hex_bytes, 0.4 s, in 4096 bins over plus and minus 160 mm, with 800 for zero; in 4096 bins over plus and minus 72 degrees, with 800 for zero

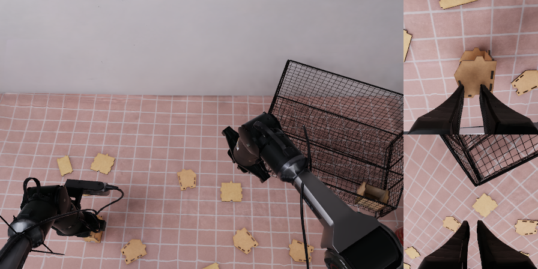R 96 786 344, -9 98 15, 61 17 -77, 11. L -281 867 201, 1 100 -3, 100 -1 -10, 20. Camera 939, 0 88 47, 100 -1 0

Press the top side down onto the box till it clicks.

800800800800800800E3283D8066FB80D82F80EC52
